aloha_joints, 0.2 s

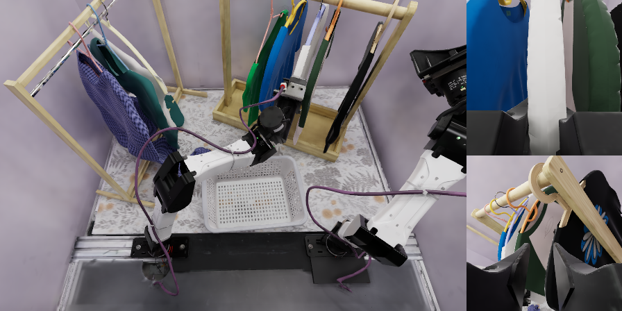R joints -40 70 110 -34 -40 45, 285 -377 564, 100 1 8, 6 -76 -65, 29. L joints -60 115 98 39 -37 15, 390 -142 392, 89 -33 31, -34 -94 -2, 9. Camera -191 30 943, 52 2 -86, 0 -100 -2
[-1.045, 2.000, 1.713, 0.676, -0.638, 0.262, 0.10, -0.701, 1.223, 1.912, -0.589, -0.698, 0.782, 0.32]

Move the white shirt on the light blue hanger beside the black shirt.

[-1.043, 2.005, 1.713, 0.684, -0.637, 0.259, 0.00, -0.701, 1.223, 1.912, -0.589, -0.698, 0.782, 0.32]
